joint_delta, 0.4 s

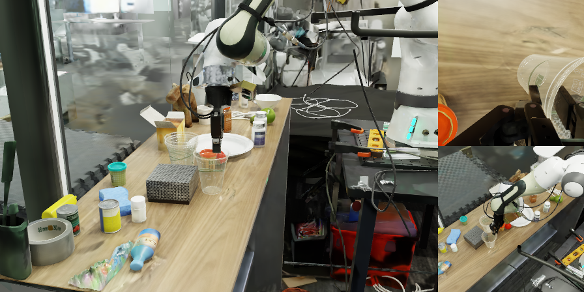R joints 21 32 2 -117 40 147 -22, 536 284 104, -7 39 -92, -13 91 40, 15. Camera 275 1392 533, 21 -91 -35, -97 -23 0

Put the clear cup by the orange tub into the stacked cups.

R490520512520502507489491
